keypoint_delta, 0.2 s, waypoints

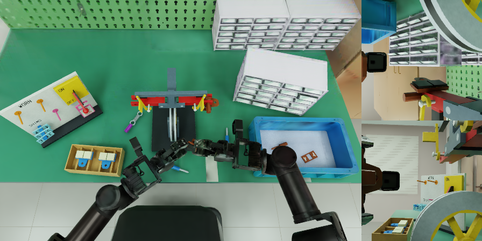R 49 778 262, -99 -3 14, -3 100 1, 70. L 21 778 271, 81 1 59, 2 -100 -2, 89. Camera 990, 0 90 43, 100 0 0

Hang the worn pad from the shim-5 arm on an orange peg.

R500500500499540500501460500 L509499508502495499502504500
